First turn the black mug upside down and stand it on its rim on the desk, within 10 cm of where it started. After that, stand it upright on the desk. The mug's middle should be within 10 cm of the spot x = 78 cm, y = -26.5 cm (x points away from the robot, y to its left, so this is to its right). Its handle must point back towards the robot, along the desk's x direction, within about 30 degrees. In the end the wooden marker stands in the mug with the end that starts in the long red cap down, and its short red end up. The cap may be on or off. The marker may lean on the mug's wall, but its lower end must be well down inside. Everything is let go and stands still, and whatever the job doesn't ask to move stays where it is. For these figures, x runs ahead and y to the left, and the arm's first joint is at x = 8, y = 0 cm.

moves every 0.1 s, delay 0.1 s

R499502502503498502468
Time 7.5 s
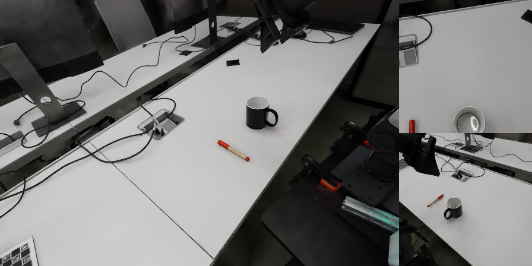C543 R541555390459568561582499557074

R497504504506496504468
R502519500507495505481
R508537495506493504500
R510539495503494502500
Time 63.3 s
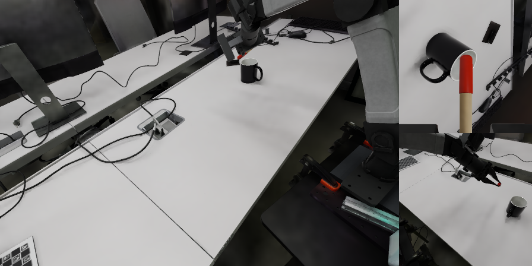C543 R547575457511565575463432564010

R521507537494494477490
R521507537493495476490
R518508531494495479490
R518510527494496480490
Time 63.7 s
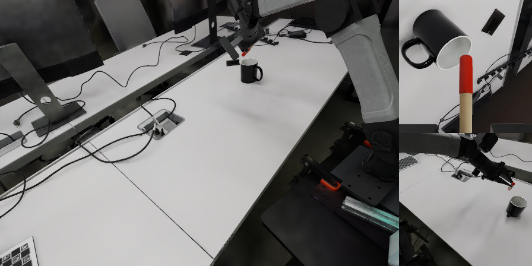C543 R551574469519563575449441563010

R517512522493496481490
R514511523494497482490
R513511519494497485490
R513512515494498487490
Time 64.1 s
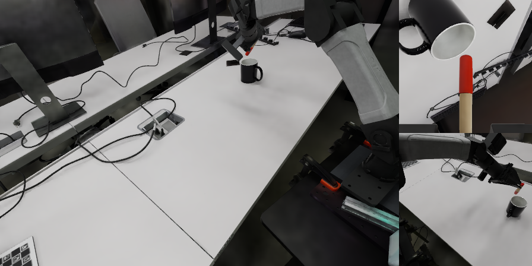C543 R553575475525562574439451562010

R513511513495499489490
R512511512495499490490
R511512512496499491490
R511513510496499492490
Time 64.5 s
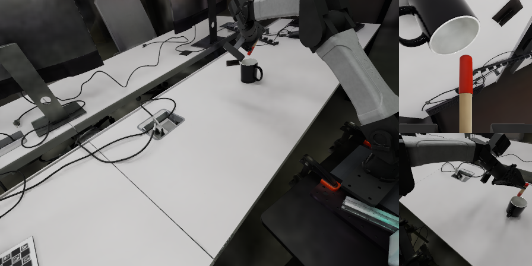C543 R554575478528561574435456562010

R511513511496500493490
R510512511497500495490
R510511510497501496490
R510511505497501496490
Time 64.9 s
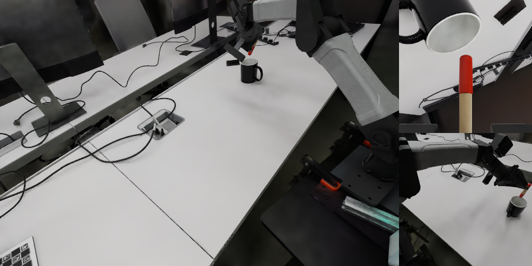C543 R554576481530561574433458561010

R509511504497501496490
R509512503497500496490
R509512503497500497490
R508512503497500497490
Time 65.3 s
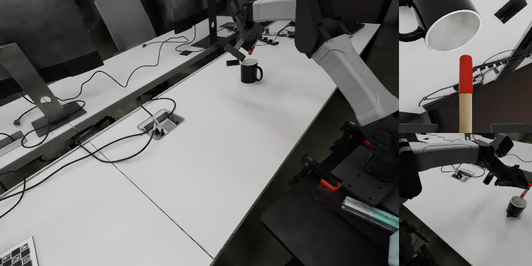C543 R554576481531560574433459562010

R508512503497500498490
R505512502497500498490
R502508501
R499502500
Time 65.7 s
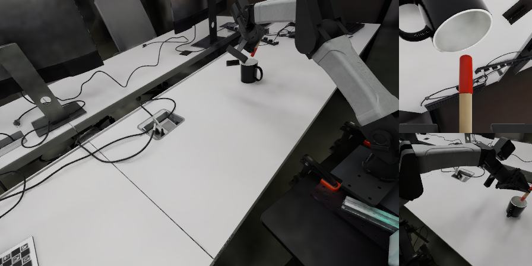C543 R557580482533562572432463563010

R498497499
R497494500
R497494500
R498494500
R498495500
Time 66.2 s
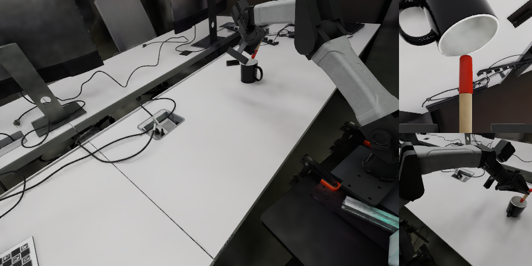C543 R557580482533562571432463563010

R498495500
R498496500
R499496500
R500496500
R500497500
R500497500
R499497500
R500497500
R500497500
R500497500
R497501502502500501490
R494505504
R493514506
R491524508503501502490
